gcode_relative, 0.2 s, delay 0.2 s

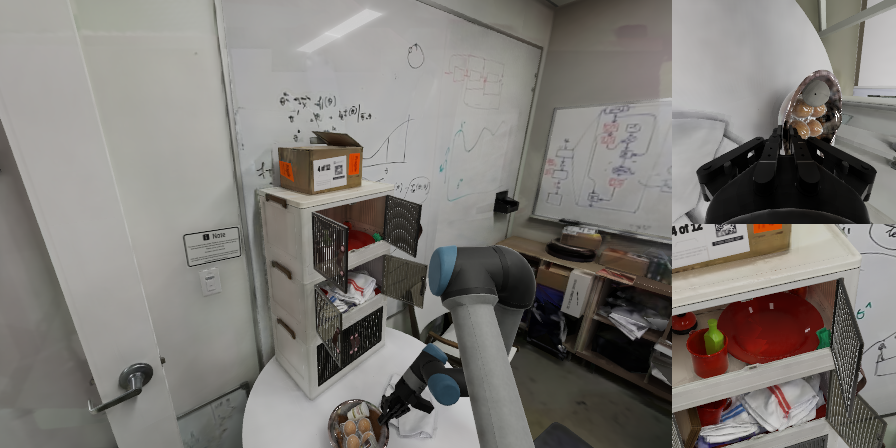R 492 50 99, 11 63 -77, 14 76 64, 9. Camera -17 497 1009, 84 -45 -31, -47 -88 -1

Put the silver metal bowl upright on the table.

G91 G1 X0.0 Y0.0 Z0.0 A0.0 B0.0 C0.0 S0.0
